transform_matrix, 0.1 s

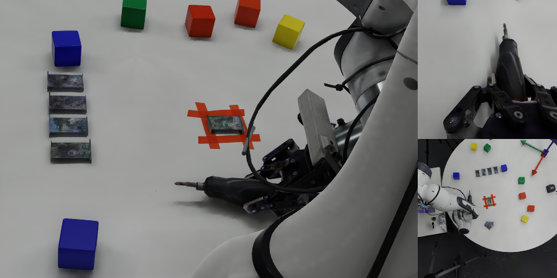R 387 -102 21, 12 70 -70, 99 -16 0, 43. Camera -121 205 701, 65 -27 -71, -19 -96 20
matrix: 0.113 0.987 0.116 0.387 0.695 -0.162 0.701 -0.102 0.710 0.002 -0.704 0.021; gripper: 0.043

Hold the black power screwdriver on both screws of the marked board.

matrix: 0.116 0.987 0.114 0.386 0.700 -0.163 0.696 -0.103 0.705 -0.001 -0.709 0.051; gripper: 0.004
